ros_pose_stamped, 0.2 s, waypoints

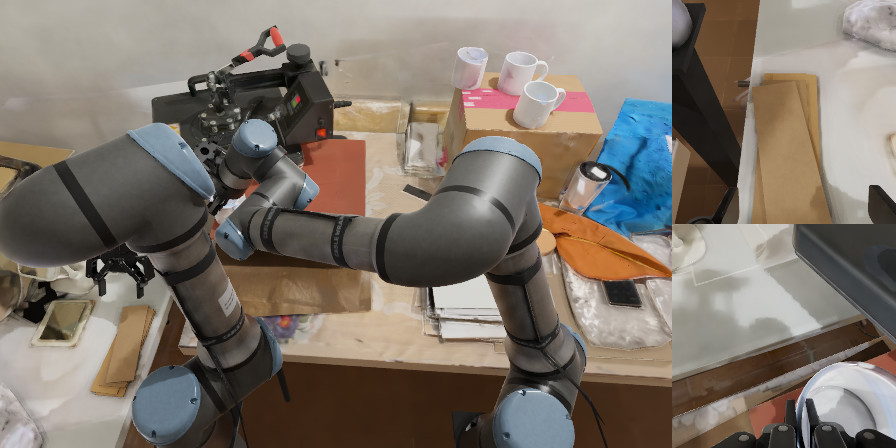R 469 340 179, 17 47 -86, 94 -34 0, 9. L 265 541 75, -65 0 -76, 0 100 0, 87. Camera -202 1 968, 63 5 -78, 7 -100 0
right_pose: {position: {x: 0.4691, y: 0.3399, z: 0.1789}, orientation: {x: -0.790, y: -0.556, z: -0.213, w: 0.149}}
right_gripper: {position: 0.0091}
left_pose: {position: {x: 0.2650, y: 0.5413, z: 0.0749}, orientation: {x: 0.002, y: -0.938, z: -0.002, w: 0.345}}
left_gripper: {position: 0.0873}

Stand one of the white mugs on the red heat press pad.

right_pose: {position: {x: 0.4682, y: 0.3408, z: 0.1759}, orientation: {x: -0.790, y: -0.556, z: -0.212, w: 0.148}}
right_gripper: {position: 0.0293}
left_pose: {position: {x: 0.2652, y: 0.5413, z: 0.0750}, orientation: {x: 0.003, y: -0.939, z: -0.002, w: 0.345}}
